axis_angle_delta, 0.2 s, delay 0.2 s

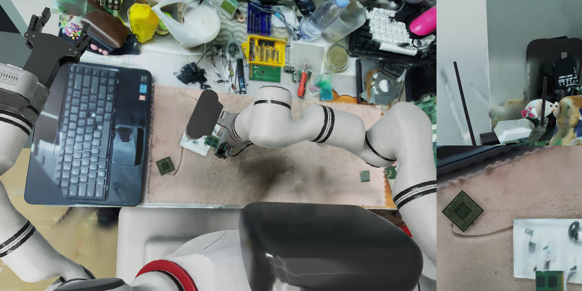R 255 1 63, 0 -1 -100, 94 -34 0, 31. L 428 336 233, 94 -24 -25, -26 -97 -2, 63. Camera 133 201 858, 14 -24 -96, 2 -97 24

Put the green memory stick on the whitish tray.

right position: 0.1 1.2 -0.4; rotation: 0.06 -0.74 -0.66 0.2; gripper: 2.1
